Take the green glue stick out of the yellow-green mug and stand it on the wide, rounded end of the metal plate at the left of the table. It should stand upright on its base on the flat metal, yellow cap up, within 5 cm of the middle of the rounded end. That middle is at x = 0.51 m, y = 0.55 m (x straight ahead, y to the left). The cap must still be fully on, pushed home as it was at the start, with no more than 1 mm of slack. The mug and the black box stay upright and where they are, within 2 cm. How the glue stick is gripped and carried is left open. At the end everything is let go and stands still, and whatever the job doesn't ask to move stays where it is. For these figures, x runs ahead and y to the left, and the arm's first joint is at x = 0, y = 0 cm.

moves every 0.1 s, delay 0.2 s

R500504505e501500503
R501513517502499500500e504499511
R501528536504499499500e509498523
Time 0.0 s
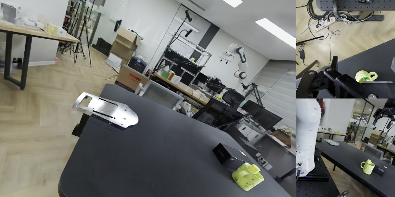C521 R687482294494597478403500525084e623404212

R500546557506498499500e514498537
R497564572507498499500e518499551
R494578581508500499500e520501562
R492587582508501499500e520505570
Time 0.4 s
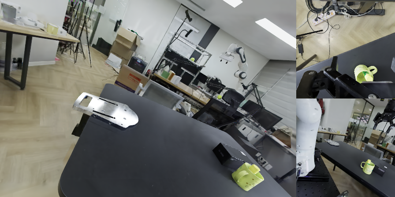C521 R687489304496598483403500523084e624404217

R490591578508502498500e519510572
R489589570508503498500e517514570
R490584560508504498500e514517564
R492573547508504498500e511517555
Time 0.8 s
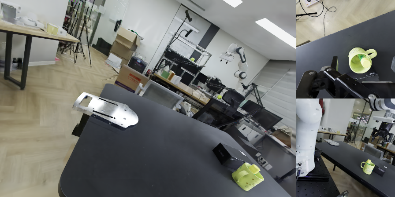C521 R683515328498600491402500521084e629405236

R494557536507504498500e507516543
R496538524505504499500e504511529
R499518514503503499500e502506515
R501504508503503500500
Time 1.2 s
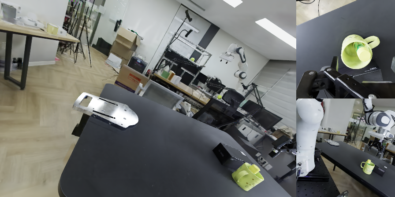C521 R680536340500600497402500522084e632410251

R502497506503503500500
R502495505502503500500
R502495504502502500500
R502495504
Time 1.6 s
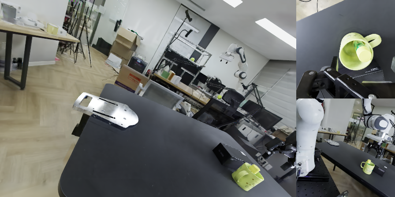C521 R679542343500600498403500523084e633411256

R501496504
R500497502
R500498501
hold
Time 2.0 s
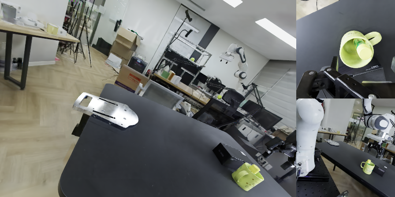C521 R680541344500600499403500525084e633411255

hold
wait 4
R497511503500500500489
R494522507500500500489
R493532509500500500481
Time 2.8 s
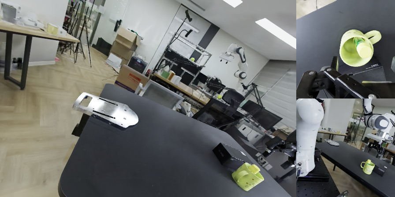C521 R680540344500600500403500525083e633412256

R493537510499500500490
R494536509499500500491
R496532507499500500495
R498526506500500500495
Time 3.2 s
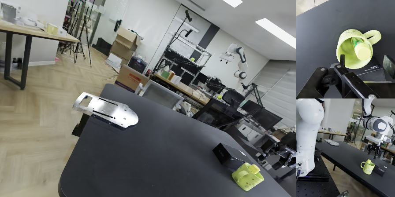C521 R678546345500600500403500525063e633413259

R499521506
R500518506
R500517505
R499516505
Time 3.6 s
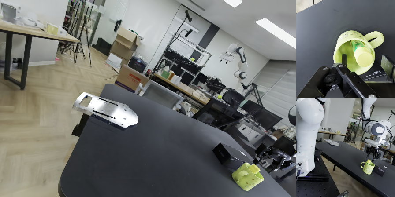C521 R678553346500600500403500526057e634415263

R499516504
R499515504
R500513504
R500511504
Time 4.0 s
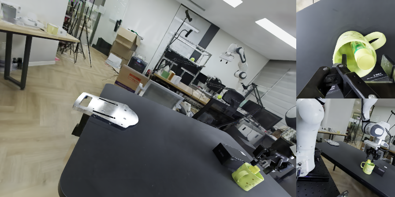C521 R678555346500600500404500527057e634417265

R500509504
R500508504
R500507504
R500506504
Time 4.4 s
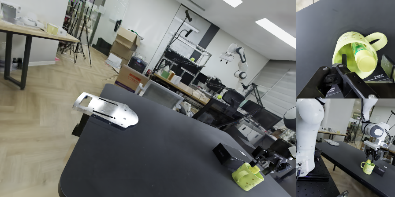C521 R678557346500600500404500527057e635417266

R501505503
R502503502500498500460
R502501501500499500460
R501499500500499500460
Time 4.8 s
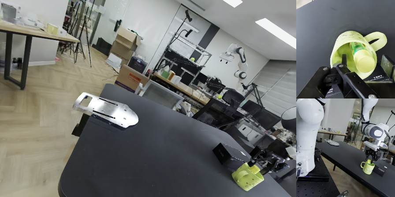C521 R677558347500600500403500526056e635418267

R500498500500499500460
R499498499500499500464
R499499499500500500469
R499499499500500500469
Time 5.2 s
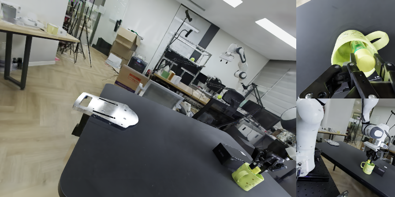C521 R678559347500600500403500525031e635418267

R499499499500500500469
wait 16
R501495499
R502491500
R504481500
R505473500
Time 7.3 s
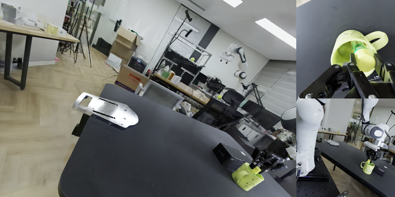C521 R678558347500600501403500525031e635418267

R506464498
R508458497
R509455496
R509454496497500499490
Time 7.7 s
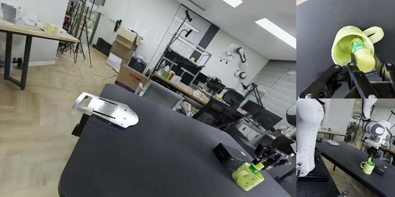C521 R678551349500600503403499525031e634416263

R507455496497500499490
R506457497496501499490
R506465497496501499490
R506473498496502499490
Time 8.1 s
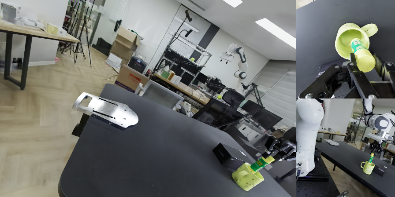C521 R679538348499600503403498524031e633412256

R506485498496502499490
R506493498496502498490
R507498498496502498490
R507500499496502498490
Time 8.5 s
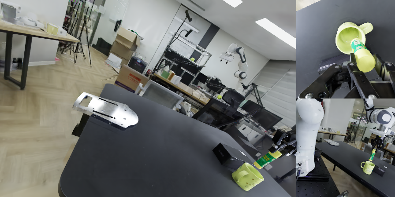C521 R678530348498600503403498523031e632410251

R507500499497503498490
R506500499497503498490
R506500500497502499490
R504500502
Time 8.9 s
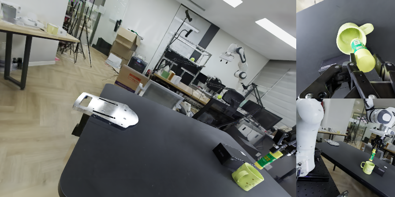C521 R679530348499600502403499524031e632410251

R502501503
R502503503
R501503502
R500503501
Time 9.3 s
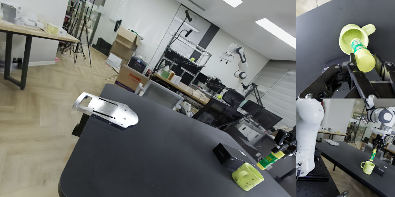C521 R680529347500600500403500525031e632410252

hold
hold
hold
hold
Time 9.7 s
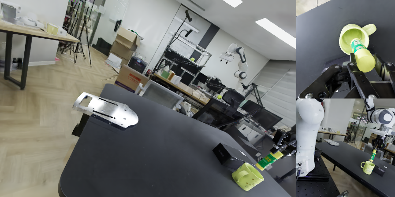C521 R680530348500600499403500525031e632410253

R492499501
R485499502
R471499505
R460499506
R451499506
R447498504
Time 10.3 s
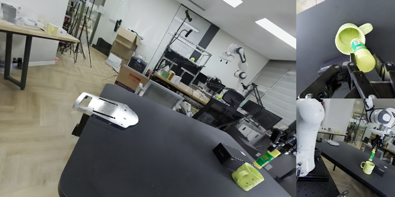C521 R678530349500600499403500525031e632410253

R450498501
R451497500
R452496499
R454497499
